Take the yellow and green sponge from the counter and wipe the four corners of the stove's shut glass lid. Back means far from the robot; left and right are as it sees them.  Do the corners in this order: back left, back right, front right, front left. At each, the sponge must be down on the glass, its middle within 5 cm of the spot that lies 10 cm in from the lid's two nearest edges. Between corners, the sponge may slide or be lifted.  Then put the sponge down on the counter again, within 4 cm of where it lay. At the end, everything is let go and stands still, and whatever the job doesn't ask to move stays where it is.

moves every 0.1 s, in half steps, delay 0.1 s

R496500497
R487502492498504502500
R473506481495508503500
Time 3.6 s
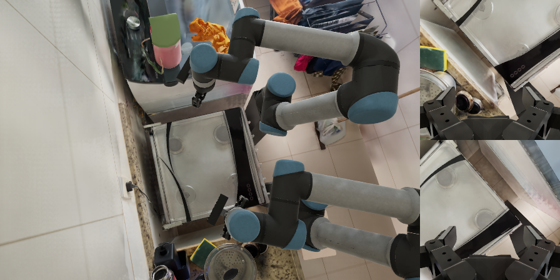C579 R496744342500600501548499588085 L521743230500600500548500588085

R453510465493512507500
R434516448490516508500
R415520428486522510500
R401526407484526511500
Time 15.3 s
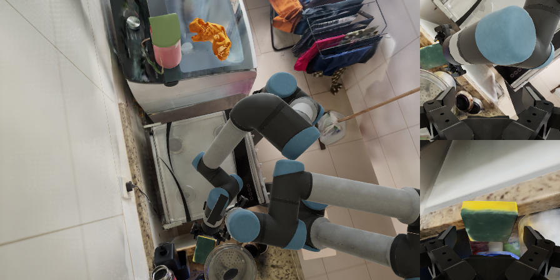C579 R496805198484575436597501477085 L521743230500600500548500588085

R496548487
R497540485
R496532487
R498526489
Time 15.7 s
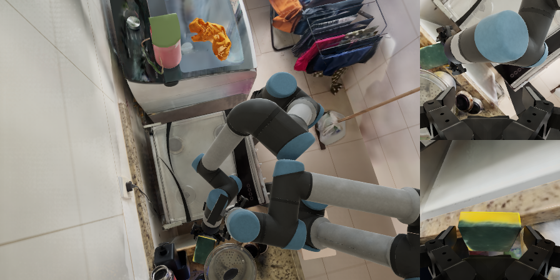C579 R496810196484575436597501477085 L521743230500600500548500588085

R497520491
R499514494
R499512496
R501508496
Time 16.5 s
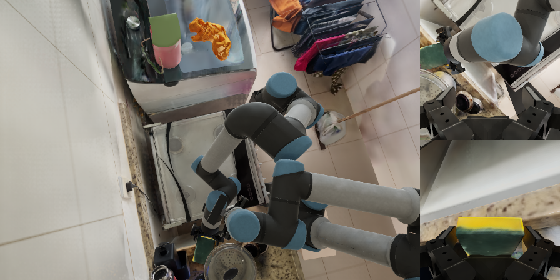C579 R495812195484575436597501477072 L521743230500600500548500588085

R502504500500500500460
R502502502500500500460
R502502502500500500460
R502502502
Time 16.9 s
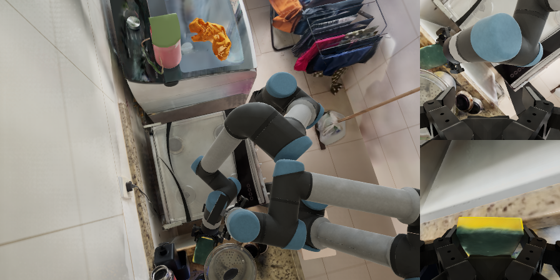C579 R495812195484575436597501477072 L521743230500600500548500588085

R502504502
R502504502
R502502502
R501492508
R500482514
R493460539
R487438561
R481418582
R479404594
R482422576
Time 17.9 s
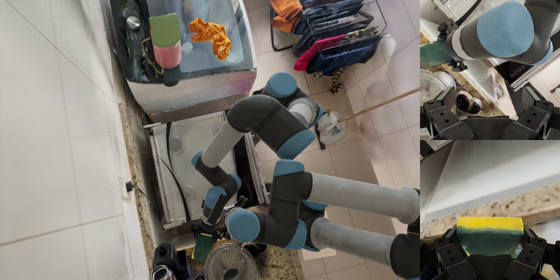C579 R494805202485576436597501477072 L521743230500600500548500588085

R488444555
R494464533
R496480520
R498486512
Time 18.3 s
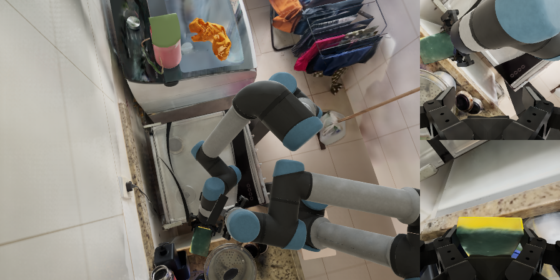C579 R493799208485576436597501477072 L521743230500600500548500588085

R499490508
R499492506
R499496504
hold
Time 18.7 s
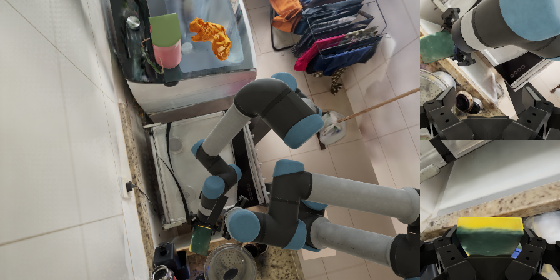C579 R493798209484575436597501477072 L521743230500600500548500588085

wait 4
R491508506502498500490
R473530528504494501490
R446560562506488501490
R419594599508482501490
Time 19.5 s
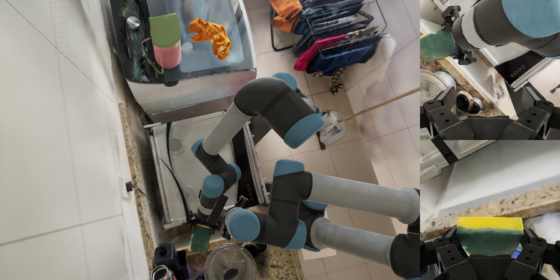C579 R490800212485576437598502479072 L521743230500600500548500588085

R401622635510476502490
R394638662508474501490
R398640675504472501490
R412630673500474500490
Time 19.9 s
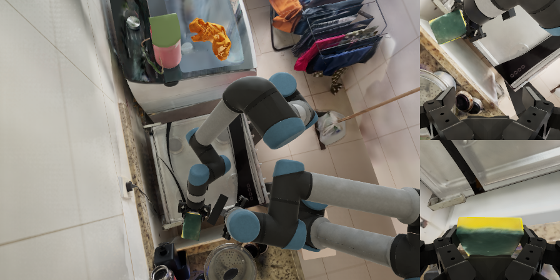C579 R479813227490578438599503488072 L521743230500600500548500588085

R429612656498478500490
R452584621496482499490
R471556580498488500490
R485536548498494500490
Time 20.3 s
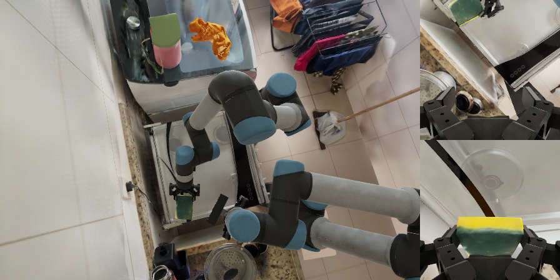C579 R470825244495577436600504497072 L521743230500600500548500588085

R493522525
R500514512
R501510506
R502508502
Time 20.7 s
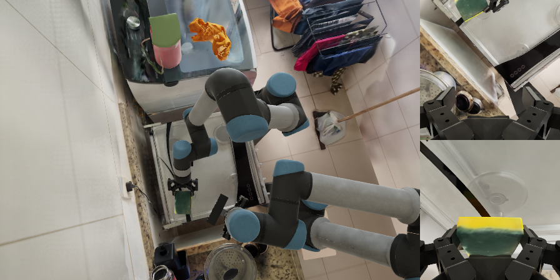C579 R469827247496577436600504498072 L521743230500600500548500588085

R502506502
R502504500
hold
hold
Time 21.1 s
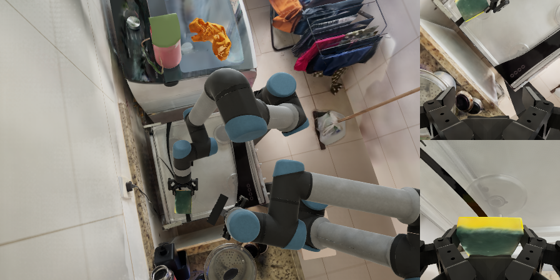C579 R469828247496577436600504498072 L521743230500600500548500588085

R500502500
hold
R500504500
R500506500
R500506500
R500506500
R498506500
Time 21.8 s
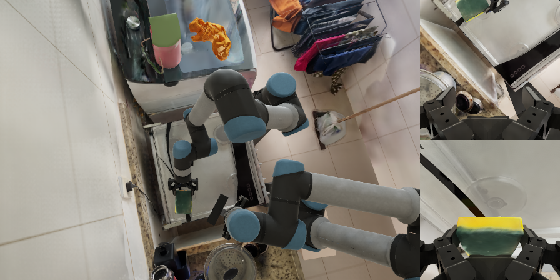C579 R470829247496577436600504498072 L521743230500600500548500588085

R498508500
R498508500
R498506498
R498506498
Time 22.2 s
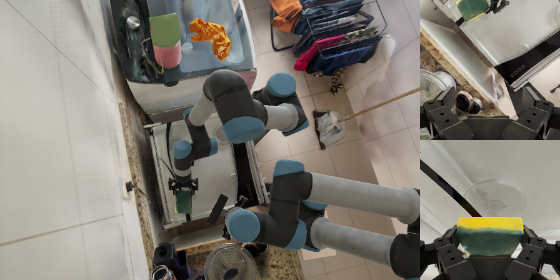C579 R470830247496577436600503498072 L521743230500600500548500588085

R496506497
R500500500
R500500500
hold
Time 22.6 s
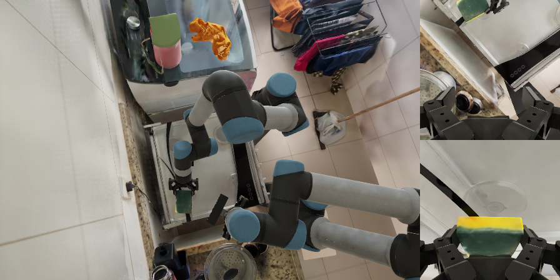C579 R470830247496577436600504498072 L521743230500600500548500588085

hold
R498498512
R494498523502502500490
R492498535
R488498543502504500490
R488498547502506500490
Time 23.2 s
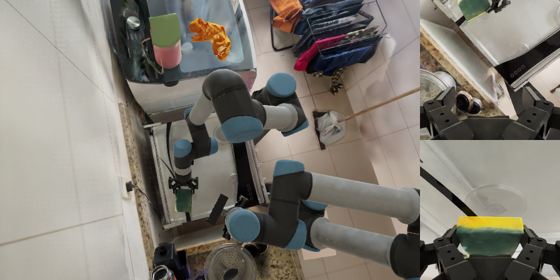C579 R469830250496577436600504498072 L521743230500600500548500588085

R487498549502506500490
R487498550504506501490
R487498550504506501490
R489498551504506501490
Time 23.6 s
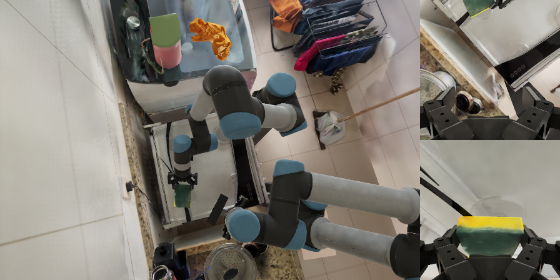C579 R468830256494577437600504496072 L521743230500600500548500588085

R489498551502506500490
R489498551
R489498551500506500490
R489498551
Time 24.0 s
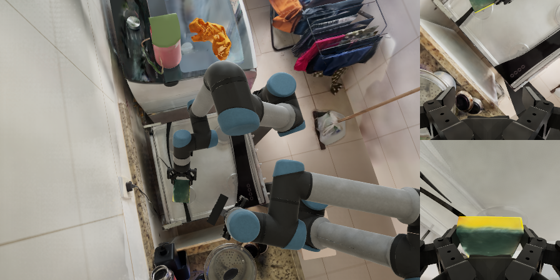C579 R467830262493578437600504493072 L521743230500600500548500588085

R489498553500506500490
R489498553
R489498551502506500490
R489498551502506500490
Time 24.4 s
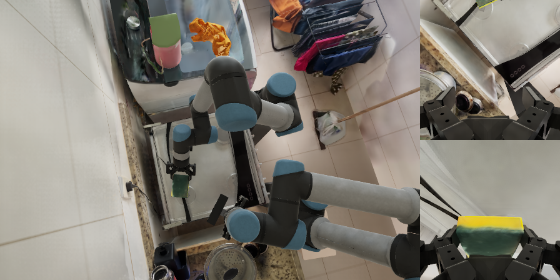C579 R465830267492577437600504492072 L521743230500600500548500588085

R489498551502506500490
R489498551502506500490
R491498551
R490498553500506500490
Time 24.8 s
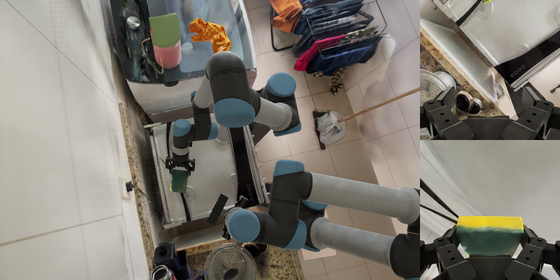C579 R464830273490578438599504489072 L521743230500600500548500588085

R490498553
R489498553500506500490
R489498551
R489498551500506500490
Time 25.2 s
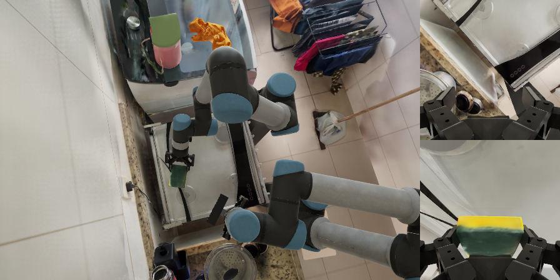C579 R463830280489577438599504487072 L521743230500600500548500588085

R489498551
R489498551502506500490
R489498553502506500490
R490498553502506500490
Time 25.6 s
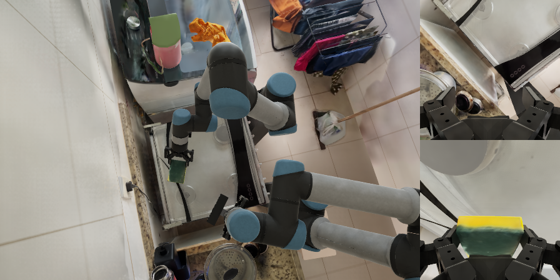C579 R462830285487577438599504485072 L521743230500600500548500588085

R490496553
R489496553500506500490
R489496551
R489496551
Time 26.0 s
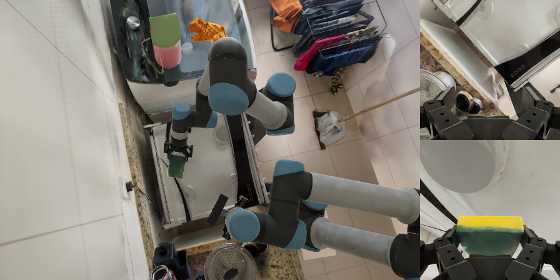C579 R461830291486578438598504483072 L521743230500600500548500588085

R489498549500504500490
R489498549
R489498549
R489498551
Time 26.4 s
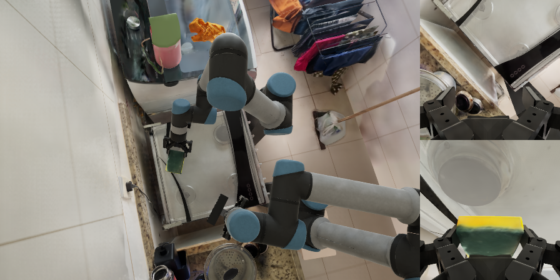C579 R460830296485577438598504482072 L521743230500600500548500588085

R489496551502504500490
R489496553
R489496551
R489498551
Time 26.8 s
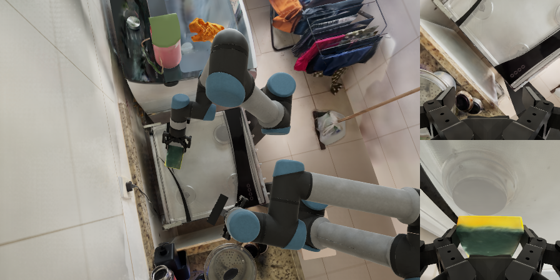C579 R459830302485578439598504480072 L521743230500600500548500588085

R487498550
R487498550
R487498550
R487496552
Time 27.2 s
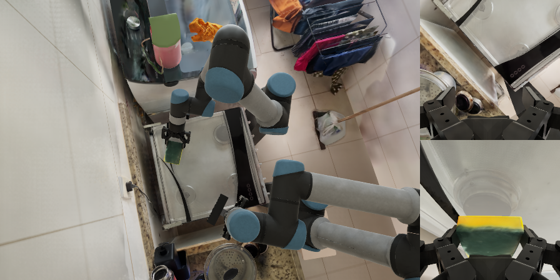C579 R457830308485578439598504480072 L521743230500600500548500588085

R487496552
R486496554
R487496552
R489496551
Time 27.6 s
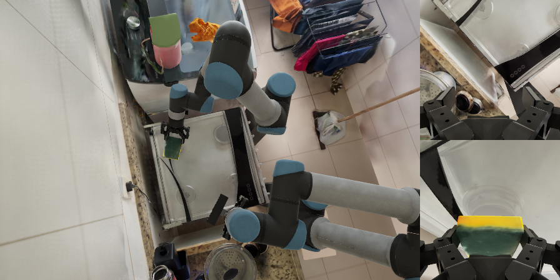C579 R456830314485578439598504480072 L521743230500600500548500588085

R491498551
R496498544
R499498538
R505496531
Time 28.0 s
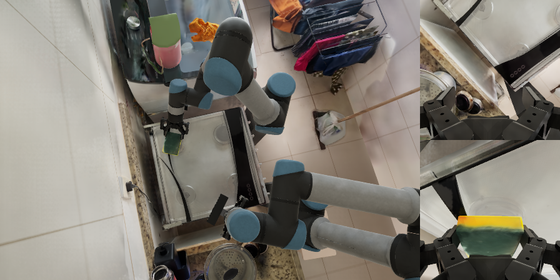C579 R456831319484578439598504480072 L521743230500600500548500588085

R510498526
R518498524
R527498521
R535498520
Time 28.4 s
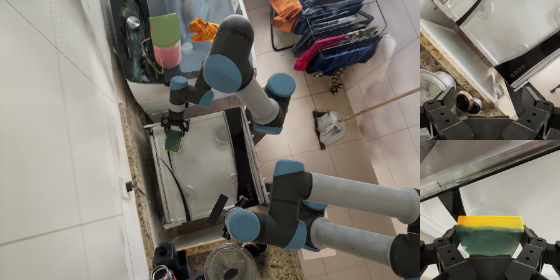C579 R457831322484578439598504480072 L521743230500600500548500588085

R542498518
R544498516
R546498514
R547500512
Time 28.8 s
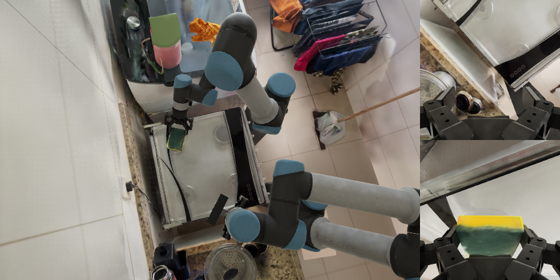C579 R463831324484578439598504480072 L521743230500600500548500588085

R549500513
R549500513
R547500512
R549500513500498500490
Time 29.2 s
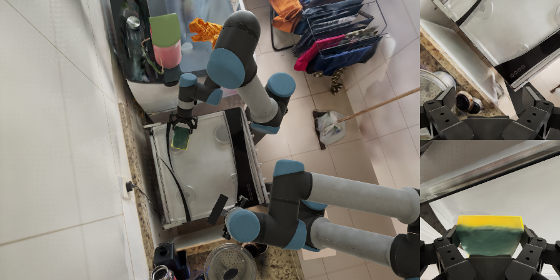C579 R468831325484578439598504480072 L521743230500600500548500588085

R548500515500496500490
R548500515500492500490
R548500515502490500490
R549500513502490500490
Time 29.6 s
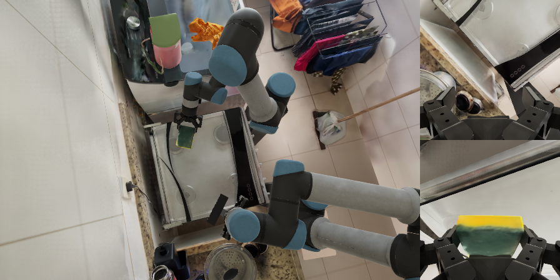C579 R474831327486577438598504482072 L521743230500600500548500588085

R549500513502490500490
R550500513502490500490
R549500513502490500490
R549500513502488500490
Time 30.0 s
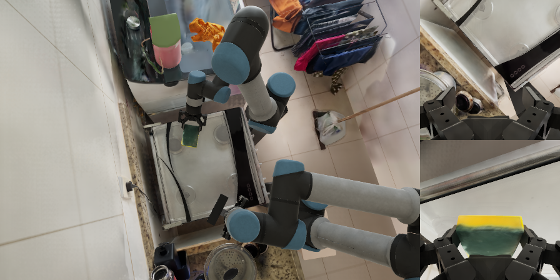C579 R480831328488578438599504486072 L521743230500600500548500588085

R548500515502486500490
R550500515500484500490
R550500515500484500490
R550500513500484500490
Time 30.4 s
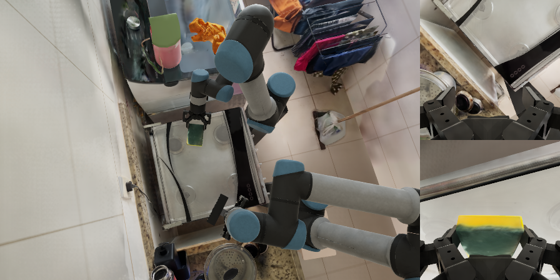C579 R485832329491578438600504491072 L521743230500600500548500588085

R550500513502482500490
R549500513502482500490
R549500513502482500490
R549500513502480500490
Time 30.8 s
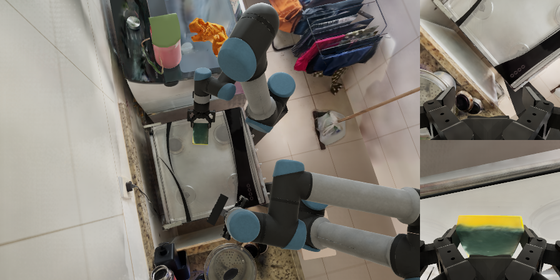C579 R491832331496578437600504499072 L521743230500600500548500588085

R550500513502480500490
R550500513502478500490
R550500513502478500490
R549500513502478500490
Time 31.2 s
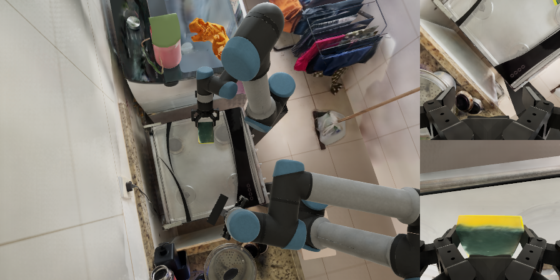C579 R498832332502578438600504508072 L521743230500600500548500588085

R549500513502478500490
R549500513502478500490
R550500513502478500490
R550500513500478500490
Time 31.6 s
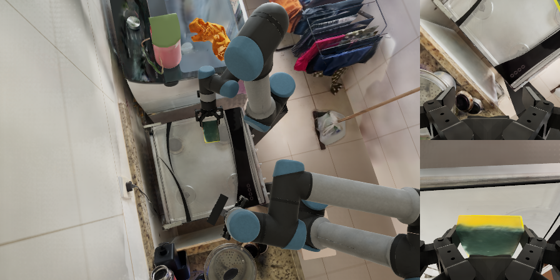C579 R503832333507578438599504516072 L521743230500600500548500588085

R550500513500478500490
R550500513500478500490
R550500513502480500490
R550500513502480500490
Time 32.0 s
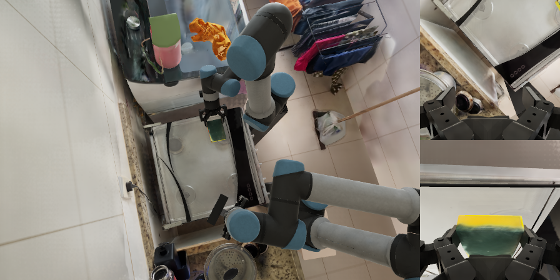C579 R510832335513578439597504526072 L521743230500600500548500588085

R549500511502480500490
R543500508502482500490
R536500504502484500490
R530502501502488500490
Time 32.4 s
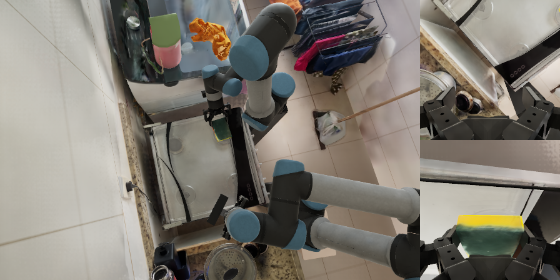C579 R515833336517579441594504533072 L521743230500600500548500588085

R527502497502488500490
R523502494500490500490
R522500490500490500490
R522500482500488500490
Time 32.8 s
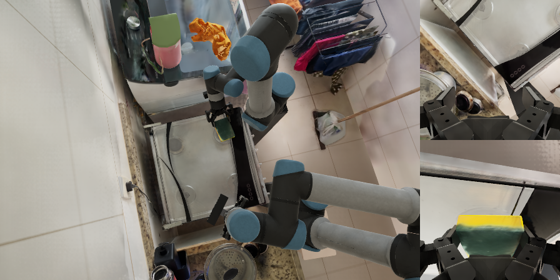C579 R518833335519579441593504536072 L521743230500600500548500588085

R521498473502486500490
R520498465502488500490
R518498458502490500490
R516498454502494500490
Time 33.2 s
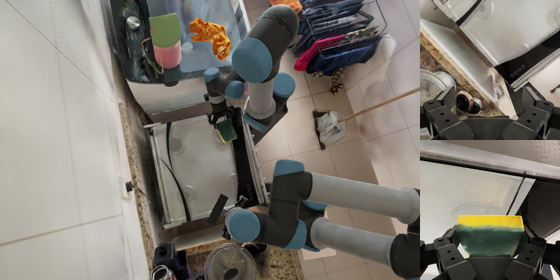C579 R520833332522579443591504541072 L521743230500600500548500588085

R515498452
R513498451
R513496451
R511496451500498500490
